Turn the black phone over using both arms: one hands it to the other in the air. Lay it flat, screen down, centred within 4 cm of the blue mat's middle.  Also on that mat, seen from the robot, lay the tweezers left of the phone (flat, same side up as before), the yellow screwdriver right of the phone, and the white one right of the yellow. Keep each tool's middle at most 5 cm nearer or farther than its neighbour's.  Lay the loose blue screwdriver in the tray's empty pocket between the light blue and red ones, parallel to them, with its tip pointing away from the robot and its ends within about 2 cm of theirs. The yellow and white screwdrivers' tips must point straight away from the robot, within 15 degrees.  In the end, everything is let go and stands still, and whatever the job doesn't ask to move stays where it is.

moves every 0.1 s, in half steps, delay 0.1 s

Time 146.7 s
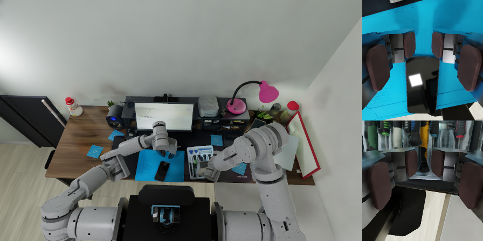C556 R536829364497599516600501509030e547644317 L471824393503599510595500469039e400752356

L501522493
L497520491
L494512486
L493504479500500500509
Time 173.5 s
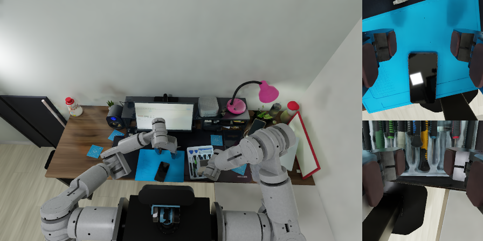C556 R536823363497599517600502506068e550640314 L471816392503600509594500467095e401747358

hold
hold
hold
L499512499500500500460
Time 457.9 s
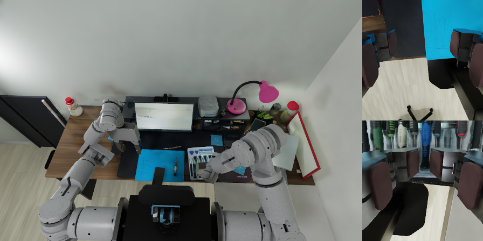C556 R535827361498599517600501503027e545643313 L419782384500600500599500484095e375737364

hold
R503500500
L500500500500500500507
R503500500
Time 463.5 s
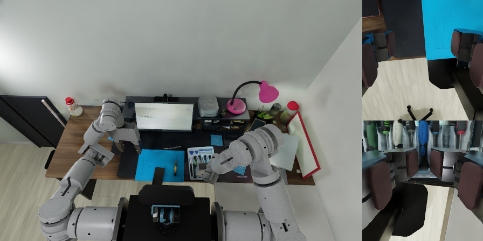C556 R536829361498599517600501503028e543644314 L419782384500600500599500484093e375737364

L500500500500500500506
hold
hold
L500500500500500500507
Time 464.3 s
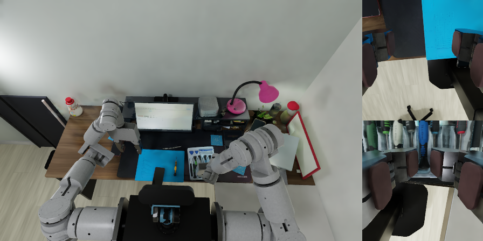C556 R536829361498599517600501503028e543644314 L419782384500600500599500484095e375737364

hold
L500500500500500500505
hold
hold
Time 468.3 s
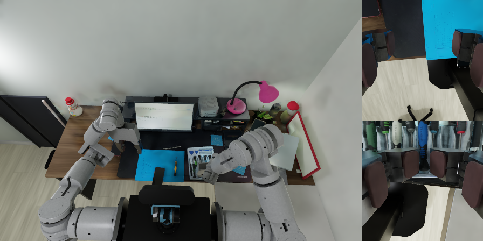C556 R536829361498599517600501503018e543644314 L419782384500600500599500484095e375737364

hold
hold
hold
hold
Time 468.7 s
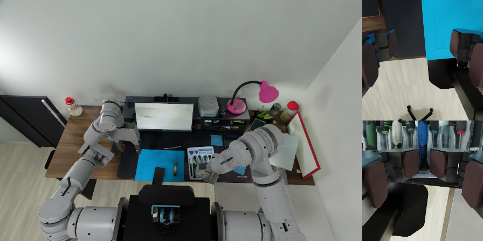C556 R536829361498599517600501503018e543644314 L419782384500600500599500484094e375737364

hold
hold
L500500500500500500505
hold
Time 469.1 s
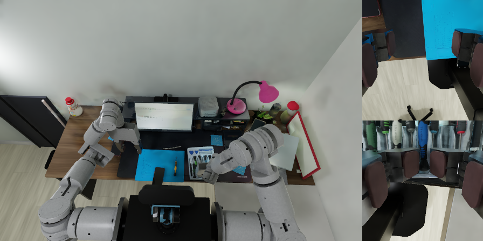C556 R536829361498599517600501503018e543644314 L419782384500600500599500484096e375737364

hold
L500500500500500500505
hold
hold
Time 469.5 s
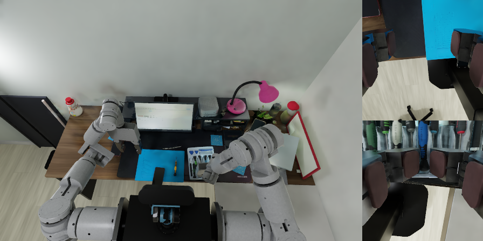C556 R536829361498599517600501503018e543644314 L419782384500600500599500484093e375737364

L500500500500500500507
hold
hold
L500500500500500500506
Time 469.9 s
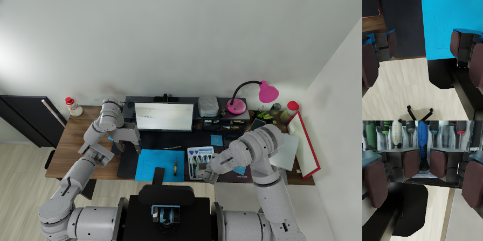C556 R536829361498599517600501503018e543644314 L419782384500600500599500484095e375737364

hold
hold
L500500500500500500505
hold
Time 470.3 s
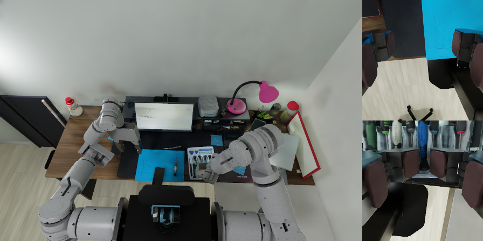C556 R536829361498599517600501503018e543644314 L419782384500600500599500484095e375737364

hold
hold
hold
hold
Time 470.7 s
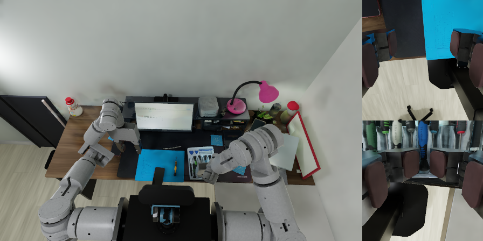C556 R536829361498599517600501503018e543644314 L419782384500600500599500484094e375737364

hold
hold
L500500500500500500505
hold
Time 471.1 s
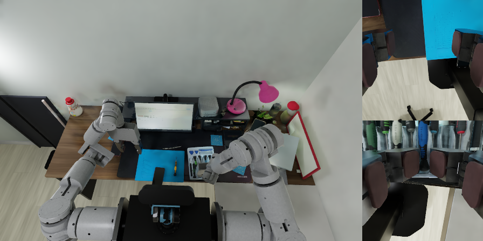C556 R536829361498599517600501503018e543644314 L419782384500600500599500484097e375737364

hold
L500500500500500500506
hold
R499496499
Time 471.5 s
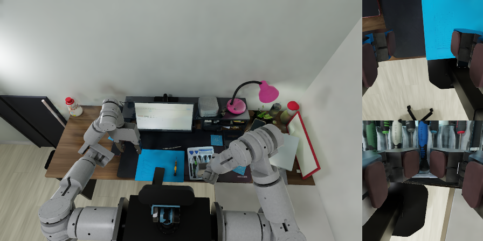C556 R536829361498599517600501503018e543644314 L419782384500600500599500484093e375737364

R499492499 L500500500500500500506
R500486500
R501482501
R501480501 L500500500500500500506
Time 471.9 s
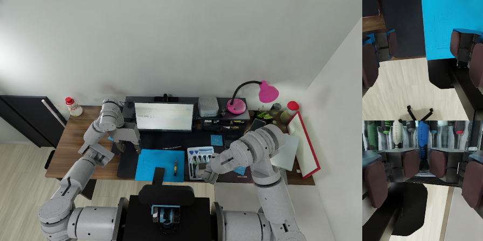C556 R536828361499599517600501503018e544643313 L419782384500600500599500484095e375737364

R500480500
R499488501
R499496501 L500500500500500500505
hold
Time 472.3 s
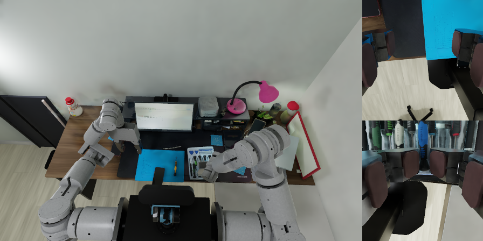C556 R536825361499599517600501503018e546641312 L419782384500600500599500484095e375737364

hold
hold
hold
hold
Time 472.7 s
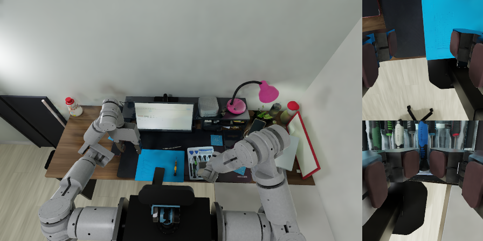C556 R536825361499599517600501503018e546641312 L419782384500600500599500484094e375737364

hold
hold
L501500501500500500505
hold
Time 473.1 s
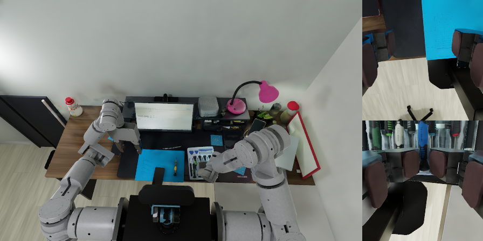C556 R536825361499599517600501503018e546641312 L419782384500600500599500484096e375737364

hold
L500500500500500500506
hold
hold
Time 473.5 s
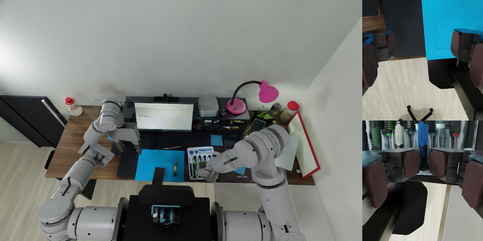C556 R536825361499599517600501503018e546641312 L419782384500600500599500484094e375737364

L500500500500500500506
hold
hold
L500500500500500500506
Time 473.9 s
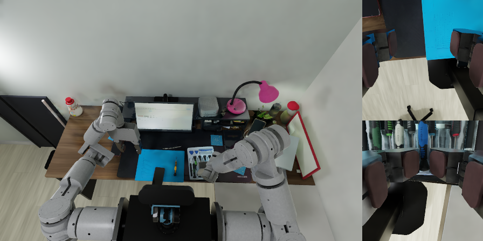C556 R536825361499599517600501503018e546641312 L419782384500600500599500484095e375737364

hold
hold
L500500500500500500505
hold
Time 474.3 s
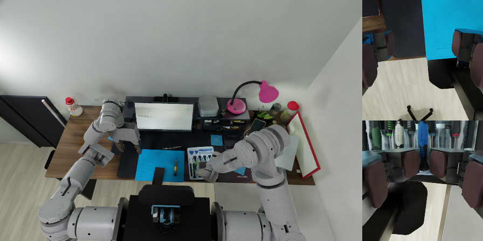C556 R536825361499599517600501503018e546641312 L419782384500600500599500484095e375737364

hold
hold
hold
hold
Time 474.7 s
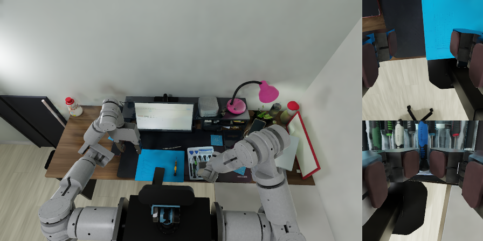C556 R536825361499599517600501503018e546641312 L419782384500600500599500484094e375737364

hold
hold
L500500500500500500505
hold
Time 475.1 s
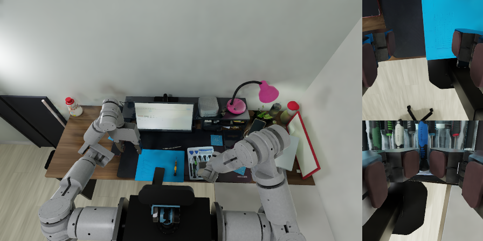C556 R536825361499599517600501503018e546641312 L419782384500600500599500484096e375737364

hold
L500500500500500500506
hold
hold
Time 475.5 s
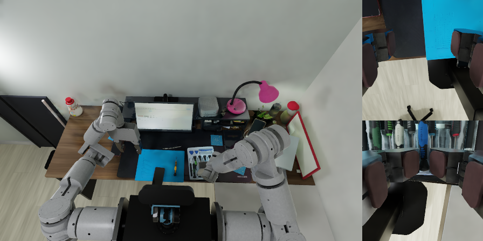C556 R536825361499599517600501503018e546641312 L419782384500600500599500484093e375737364

L500500500500500500506
hold
hold
L500500500500500500506
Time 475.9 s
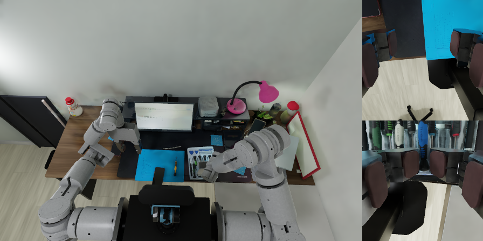C556 R536825361499599517600501503018e546641312 L419782384500600500599500484095e375737364

hold
hold
L500500500500500500505
hold
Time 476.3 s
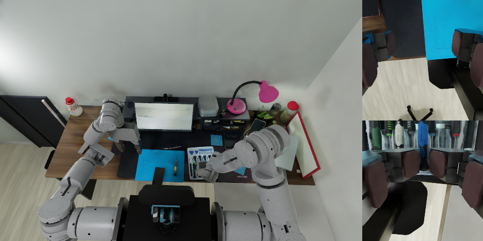C556 R536825361499599517600501503018e546641312 L419782384500600500599500484095e375737364

hold
hold
hold
hold
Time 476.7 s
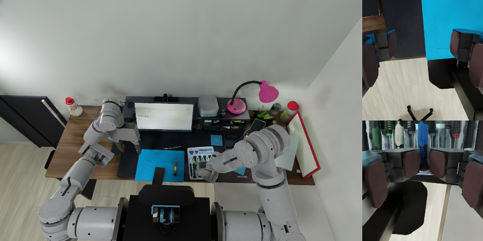C556 R536825361499599517600501503018e546641312 L419782384500600500599500484094e375737364

hold
hold
L500500500500500500505
hold
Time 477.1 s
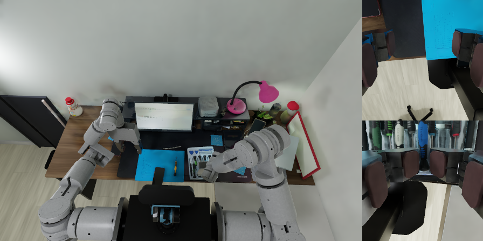C556 R536825361499599517600501503018e546641312 L419782384500600500599500484096e375737364

hold
L500500500500500500506
hold
hold
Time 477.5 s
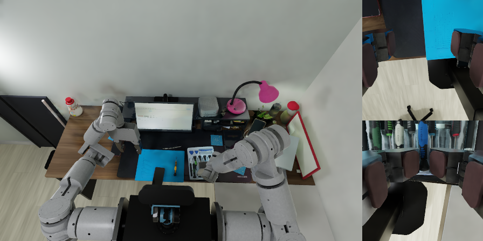C556 R536825361499599517600501503018e546641312 L419782384500600500599500484093e375737364

L499500499500500500506
hold
hold
L500500500500500500507
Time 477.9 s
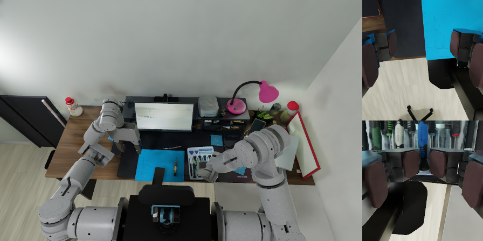C556 R536825361499599517600501503018e546641312 L419782384500600500599500484094e375737364

hold
hold
L500500500500500500505
hold
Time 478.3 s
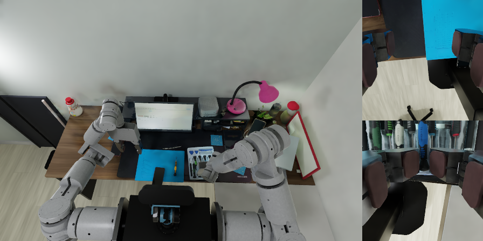C556 R536825361499599517600501503018e546641312 L419782384500600500599500484095e375737364

hold
hold
hold
hold
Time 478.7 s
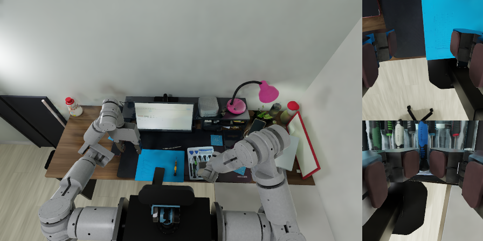C556 R536825361499599517600501503018e546641312 L419782384500600500599500484095e375737364

hold
hold
L500500500500500500505
hold
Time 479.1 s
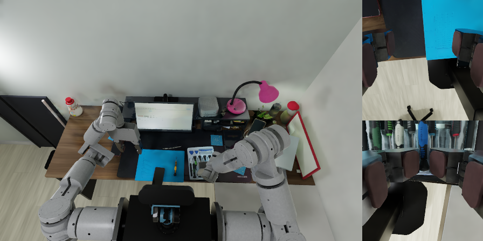C556 R536825361499599517600501503018e546641312 L419782384500600500599500484097e375737364

hold
L500500500500500500506
hold
hold
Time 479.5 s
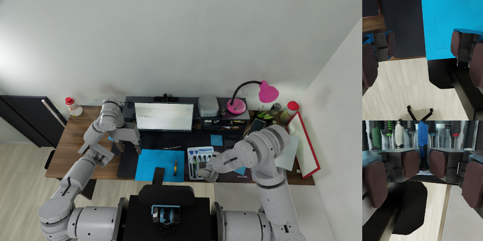C556 R536825361499599517600501503018e546641312 L419782384500600500599500484093e375737364

L500500500500500500506
hold
hold
L500500500500500500506
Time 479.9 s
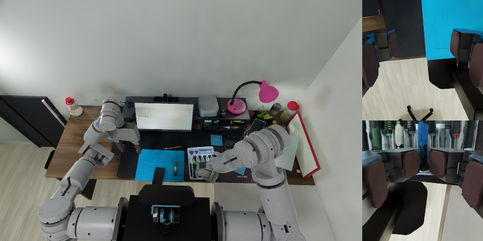C556 R536825361499599517600501503018e546641312 L419782384500600500599500484094e375737364

hold
R504488501
R507474501 L500500500500500500505
R511480503
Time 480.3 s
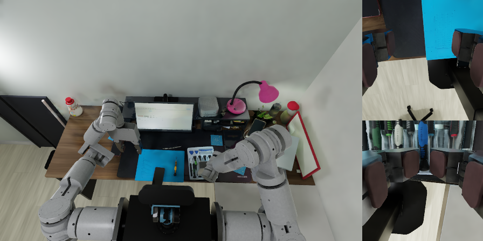C556 R537823361499599517600501504018e547640311 L419782384500600500599500484095e375737364

R514492503
R516498502
R513498502
R510500502
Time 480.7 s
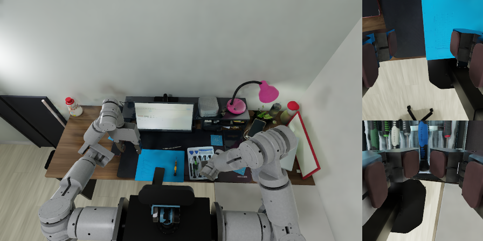C556 R539821361498599517600501504018e549638310 L419782384500600500599500484094e375737364

R510500502
R510500502
R510500502 L500500500500500500505
R510500502
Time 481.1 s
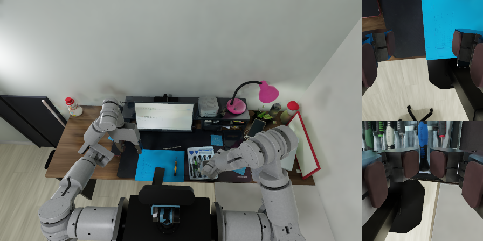C556 R541821361499599517600501504018e549638310 L419782384500600500599500484097e375737364

R508500500
R507500501 L500500500500500500506
R506500500 L500500500
R506500500
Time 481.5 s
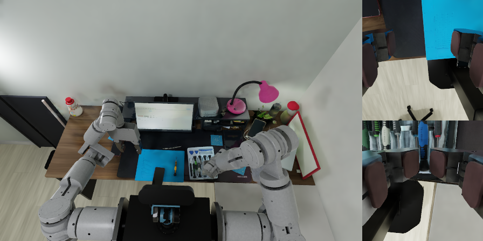C556 R543821361499599517600501504018e550638310 L419782384500600500599500484093e375737364

R504502501 L500500500500500500506
R504500501
R503502500
R503504500 L500500500500500500506
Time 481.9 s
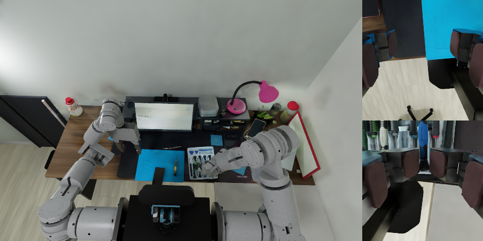C556 R544821362498599517600501504018e550638310 L419782384500600500599500484094e375737364

R503504500
R503504500
R501506499 L500500500500500500505
R501506499
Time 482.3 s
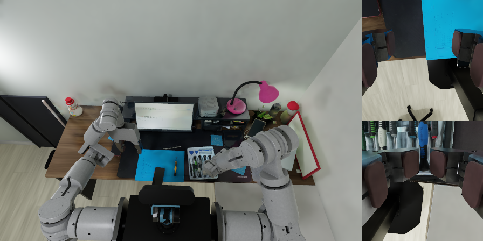C556 R544822362498599517600501503018e550639311 L419782384500600500599500484095e375737364

R501504501
R503504500
hold
hold
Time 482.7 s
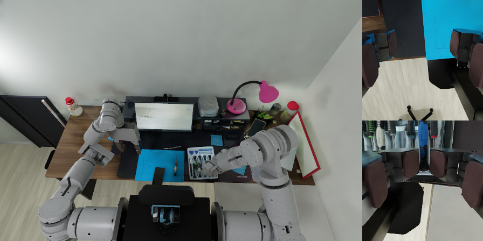C556 R544823362498599517600501503018e550639312 L419782384500600500599500484094e375737364

hold
hold
L500500500500500500505
hold
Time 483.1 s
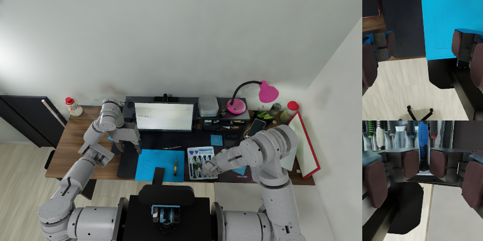C556 R544823362498599517600501503018e550639312 L419782384500600500599500484096e375737364

hold
L500500500500500500506
hold
hold
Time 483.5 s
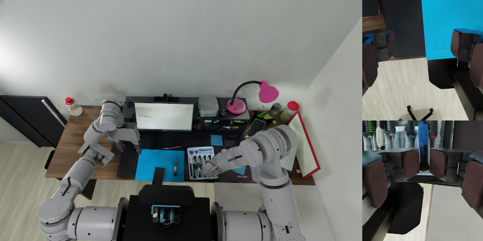C556 R544823362498599517600501503018e550639312 L419782384500600500599500484093e375737364

L500500500500500500506
hold
hold
L500500500500500500506
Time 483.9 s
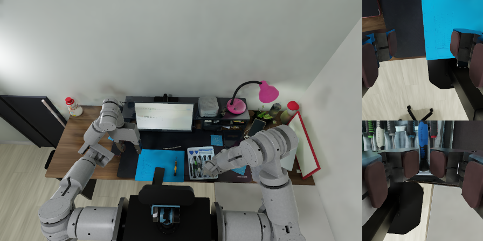C556 R544823362498599517600501503018e550639312 L419782384500600500599500484095e375737364

hold
hold
hold
hold
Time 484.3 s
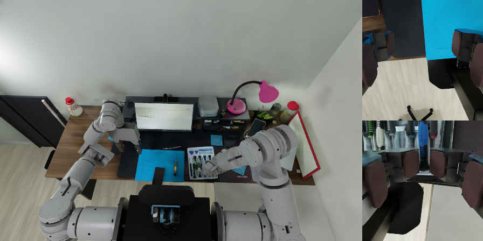C556 R544823362498599517600501503018e550639312 L419782384500600500599500484095e375737364

hold
hold
hold
hold
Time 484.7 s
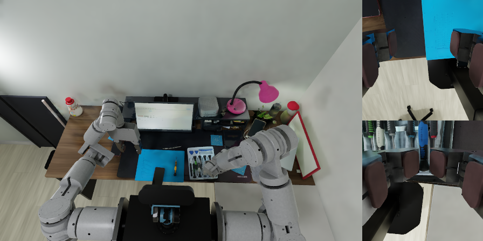C556 R544823362498599517600501503018e550639312 L419782384500600500599500484094e375737364

hold
hold
L501500501500500500505
hold
